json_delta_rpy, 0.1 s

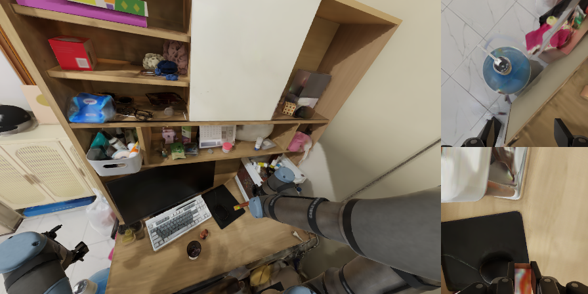R 426 -442 243, 20 5 -98, -97 -15 -21, 20. L 334 379 222, 12 12 -98, 70 -71 0, 65. Camera 76 0 971, 72 -33 -61, -29 -94 15

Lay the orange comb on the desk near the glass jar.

{"right": {"position": {"x": -5.3, "y": 14.5, "z": -16.2}, "rotation": {"roll": -0.2, "pitch": 0.9, "yaw": 0.8}, "grip": 0.00}, "left": {"grip": 0.73}}
